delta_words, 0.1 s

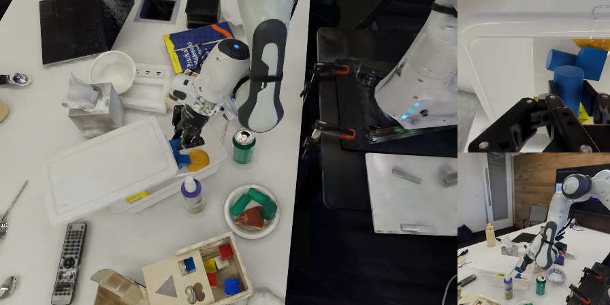R -139 810 443, -45 88 -17, 48 7 -88, 28. Camera 894, 0 89 45, 100 0 0

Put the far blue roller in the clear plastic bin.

R left 9 down 17 near 4 cw 1 close 28
